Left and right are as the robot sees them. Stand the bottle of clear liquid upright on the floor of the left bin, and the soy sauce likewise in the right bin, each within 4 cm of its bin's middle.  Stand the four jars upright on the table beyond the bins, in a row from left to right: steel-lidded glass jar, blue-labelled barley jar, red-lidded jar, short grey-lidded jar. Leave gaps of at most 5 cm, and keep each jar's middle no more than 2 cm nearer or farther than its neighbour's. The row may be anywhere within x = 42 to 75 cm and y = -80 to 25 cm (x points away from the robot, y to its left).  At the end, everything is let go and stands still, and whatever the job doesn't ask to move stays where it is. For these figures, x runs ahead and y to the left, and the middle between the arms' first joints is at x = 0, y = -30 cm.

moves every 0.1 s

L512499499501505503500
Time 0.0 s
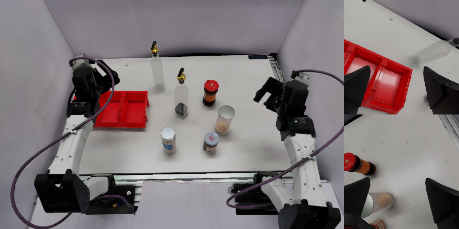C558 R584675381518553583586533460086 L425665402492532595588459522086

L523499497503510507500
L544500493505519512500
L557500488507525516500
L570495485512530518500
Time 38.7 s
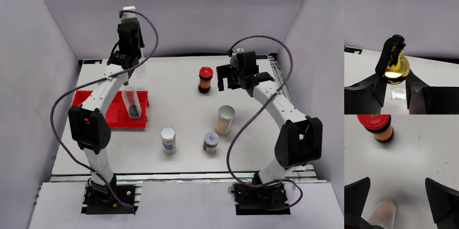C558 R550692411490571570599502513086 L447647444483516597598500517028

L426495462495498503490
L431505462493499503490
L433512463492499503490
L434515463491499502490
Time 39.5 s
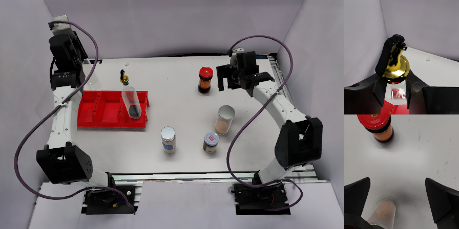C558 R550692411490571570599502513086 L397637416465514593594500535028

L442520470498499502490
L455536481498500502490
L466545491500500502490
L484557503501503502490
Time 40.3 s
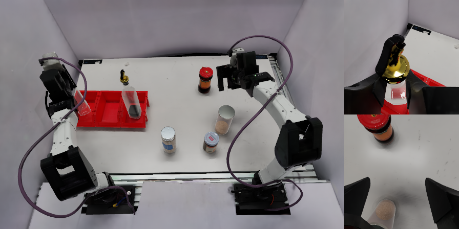C558 R550692411490571570599502513086 L379667405458520588590501543028

L502528507503505502490
L502524507502505502490
L502524507501505501490
L505525507499505500490
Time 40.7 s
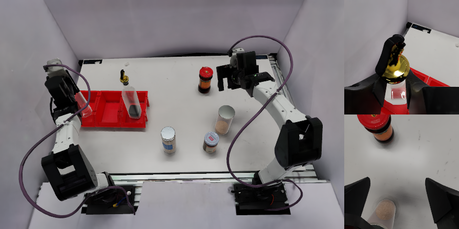C558 R550692411490571570599502513086 L380672405459518589591500542028

L507527508497505500490
L506524508497505500490
L504522507497505499490
L503520507497504499490
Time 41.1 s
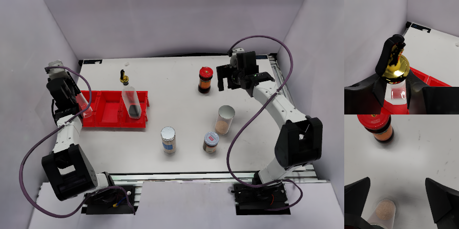C558 R550692411490571570599502513086 L380674405459517590591500542028

L503520507497504499490
L503520507496504499490
L503521507496504499490
L503520506496504499490
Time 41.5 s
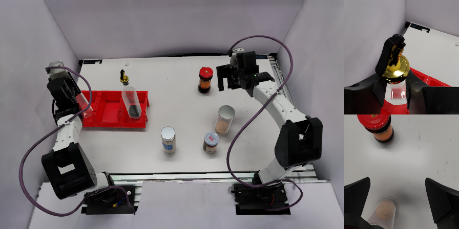C558 R550692411490571570599502513086 L381674405460517590591500541028

L503516504497503499490
L502508501
L501503500
L500503499
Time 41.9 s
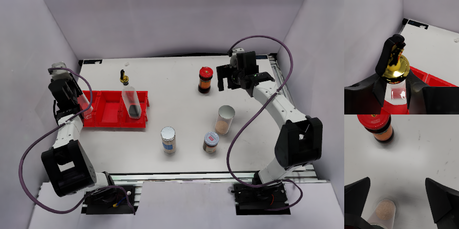C558 R550692411490571570599502513086 L381678406462519591592501538028

L500503499
L499503499
L500503499
L500502499
L500503499
L500503499
L500502499
L500502500
L500502499
L500502499
L500502500
L500502500
L500502499
L500502499
R499492494505497502500 L500502499499500500540
R499485488509494503500 L500502500499500500540
R499481468514489504500 L500503499498500500540
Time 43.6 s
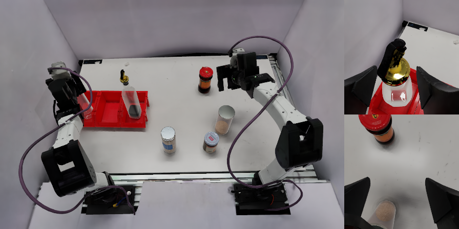C558 R550691410488569571599502514086 L381676407462517591592501538066

R501477448518484505500 L501508498496500499522
R500483434519481506500 L504510491494500498518
R498491430519479506500 L506511484493500498512
R496508430515478506500 L512509469492500497500
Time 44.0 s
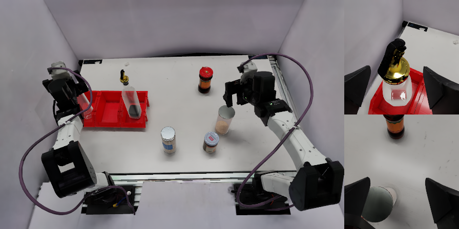C558 R552686389474555580596504528086 L382675405462517591592501538085

R495522429511477506500 L518508455490500496500
R496528437509480505500 L523506441490500496500
R496529443508482505500 L524505433490499496500
R495526461507486503500 L520514434491498497500
